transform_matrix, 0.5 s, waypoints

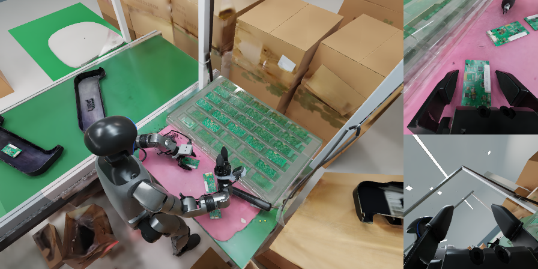R 309 -178 228, 39 49 78, 75 33 -58, 67. L 263 -47 20, 38 -64 -67, -86 -51 0, 69. Camera -54 -431 1000, 39 40 -83, 71 -70 0
right matrix: 0.543 0.746 0.387 0.309 -0.806 0.332 0.490 -0.178 0.237 -0.577 0.781 0.228; gripper: 0.067
left matrix: 0.339 -0.862 0.376 0.263 -0.574 -0.506 -0.644 -0.047 0.745 0.002 -0.667 0.020; gripper: 0.069

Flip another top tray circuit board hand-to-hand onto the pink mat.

right matrix: 0.542 0.747 0.385 0.309 -0.806 0.333 0.489 -0.178 0.237 -0.576 0.782 0.228; gripper: 0.068
left matrix: 0.368 -0.840 0.399 0.273 -0.553 -0.542 -0.632 -0.041 0.747 0.012 -0.664 0.081; gripper: 0.070
